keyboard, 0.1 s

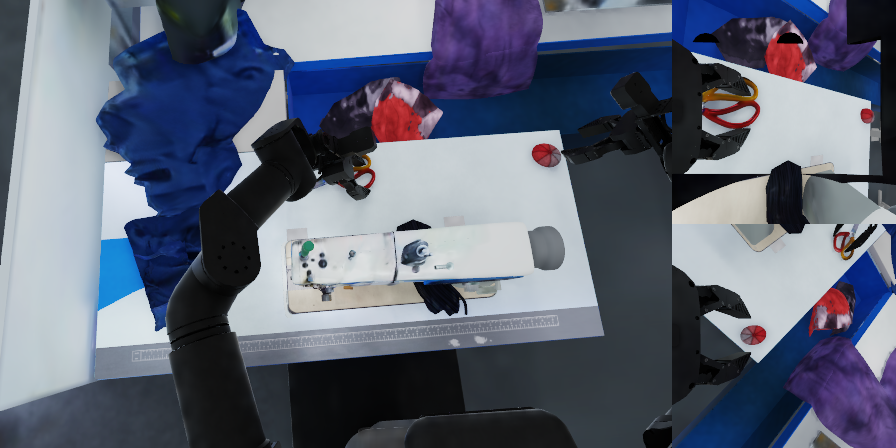R 574 845 379, -26 94 22, 65 0 76, 69. L 77 936 323, 47 88 8, 16 1 -99, 67. Camera 948, 1 98 21, 100 -1 0

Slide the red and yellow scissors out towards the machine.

L> z13
